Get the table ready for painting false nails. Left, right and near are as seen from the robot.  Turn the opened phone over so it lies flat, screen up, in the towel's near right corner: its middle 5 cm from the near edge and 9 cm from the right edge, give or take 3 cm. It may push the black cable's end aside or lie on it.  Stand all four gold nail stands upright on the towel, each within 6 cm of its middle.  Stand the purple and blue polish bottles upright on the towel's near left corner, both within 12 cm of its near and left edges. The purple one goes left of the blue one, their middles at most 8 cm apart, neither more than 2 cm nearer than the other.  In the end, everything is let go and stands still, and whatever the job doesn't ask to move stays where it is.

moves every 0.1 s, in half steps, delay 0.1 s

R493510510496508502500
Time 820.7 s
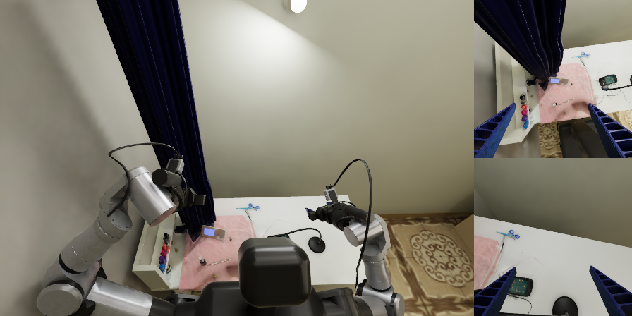C548 R582732391474561575595503530104e614730298 L450669361507582556599500488103e403643290

R489518519492516503500
R480526521488524505500
R479528518483530507500e501478538
R473530516483530509500e505470540
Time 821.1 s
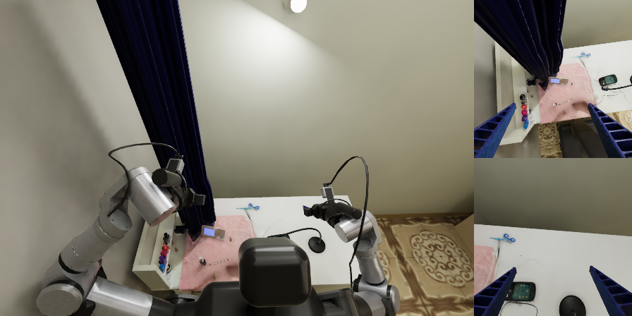C548 R579737395484567573599510512104e612729304 L450669361507582556599500488103e403643290

R481530517484530505500
R477536516482530505500
R473536518483530507500
R464546521485530507500e480478549
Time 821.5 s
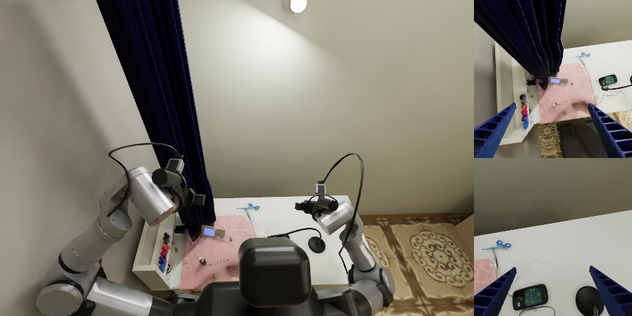C548 R575744398498575567598515487104e609725313 L450669361507582556599500488103e403643290

R460552525485528507500e480474549
R475540518488518501500
R471542514490518503500
R465552515490524505500e467496534
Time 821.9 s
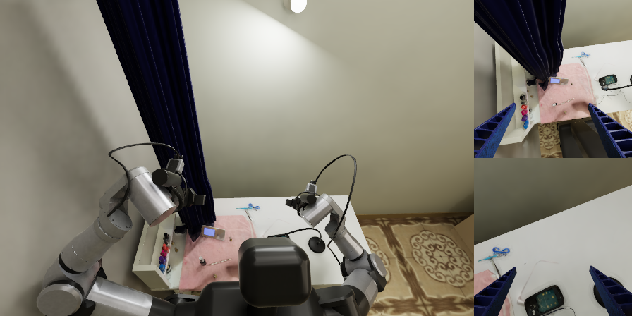C548 R569753402506580560594517469104e604723322 L450669361507582556599500488103e403643290

R463552511488520505500e474490532
R471546508488522505500
R470550504485530507500
R468556494483532507500
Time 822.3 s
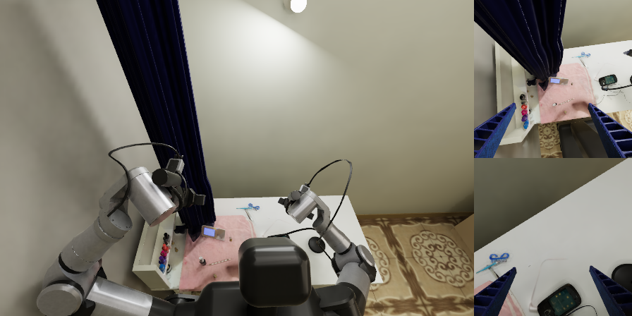C548 R562763404512586550585518450104e596724328 L450669361507582556599500488103e403643290

R469554490483532507500e462494527
R472556478483532507500e472492520
R474556472486528505500
R480546474488520503500
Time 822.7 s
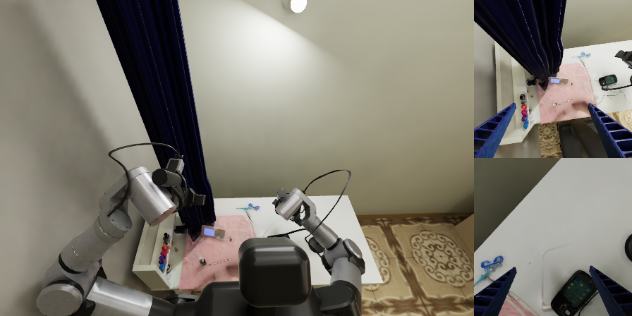C548 R556775400517591537570515431104e589725331 L450669361507582556599500488103e403643290

R482546471488522505500
R483552461488530505500e488504501
R486538469490520503500e500494504
R494526479490518503500
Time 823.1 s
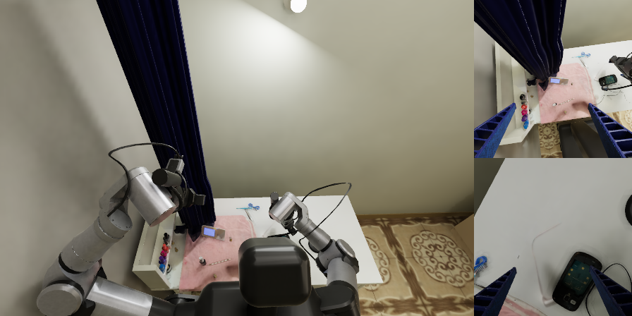C548 R552784393519595526558511419104e584727332 L450669361507582556599500488103e403643290

R492526479487530507500
R488532471485534509500
R492526475485530507500e495490510
R495518484490518505500e505480512
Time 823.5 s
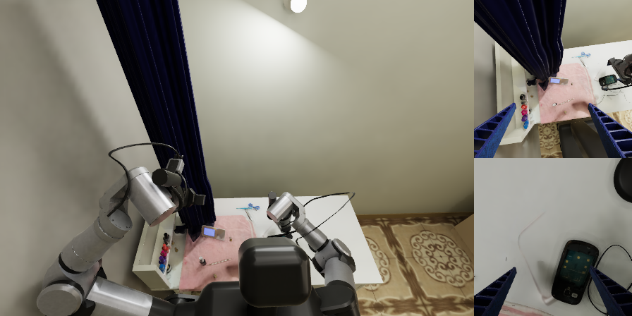C548 R549789388518598513538505408104e582727333 L450669361507582556599500488103e403643290

R500512494494514502500
R499514490494516502500
R495512488494514504500
R497508492496510504500e511482509
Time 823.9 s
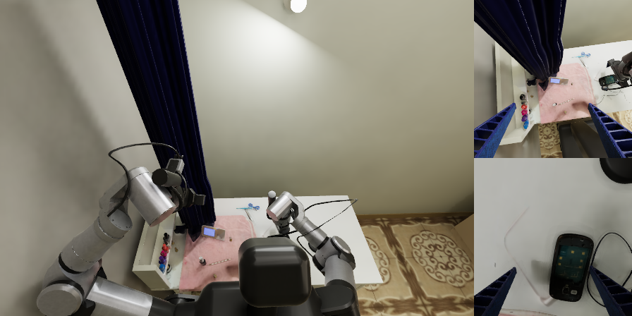C548 R549792386517598508529502404104e582725334 L450669361507582556599500488103e403643290

R501508492498506502500e515478509
R508506497500504498500
R498506494498504500500
R499508492498504502500
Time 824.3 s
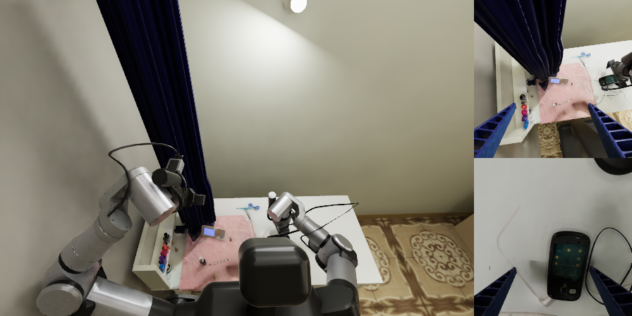C548 R549793385517598505525501403104e584723335 L450669361507582556599500488103e403643290

R499510490498504502500e510486505
R498506494e511480509
R504500502
hold
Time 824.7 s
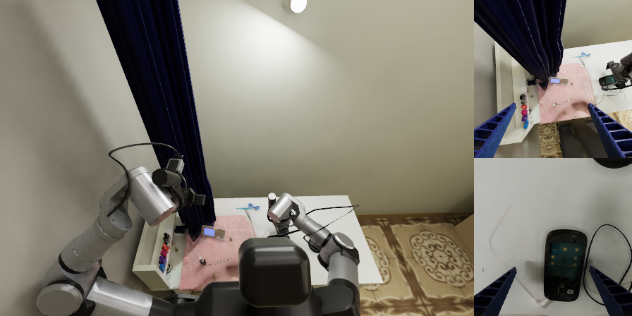C548 R549794384516599504524500403104e585722335 L450669361507582556599500488103e403643290

hold
hold
R502506502500502500500
R502512504498504500500
R502518502
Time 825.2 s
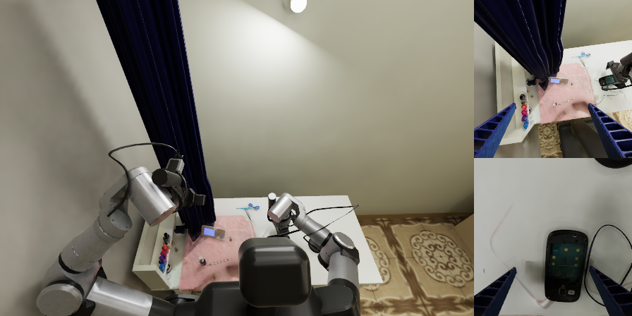C548 R549795384516599503522500402104e585721335 L450669361507582556599500488103e403643290

R498520502
R498518500e502492504
R500518498e504490504
R504510500
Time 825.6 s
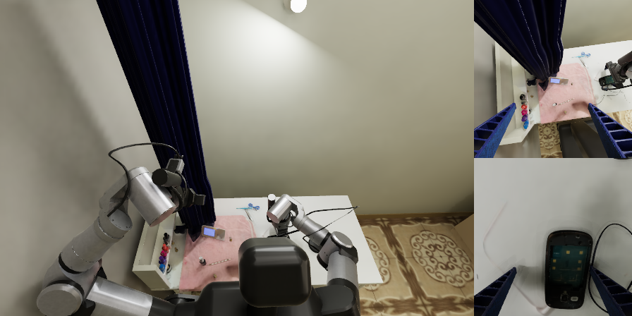C548 R549799384516599503522499402104e584721336 L450669361507582556599500488103e403643290

R502508500
R500504500
hold
R498502498500502500460
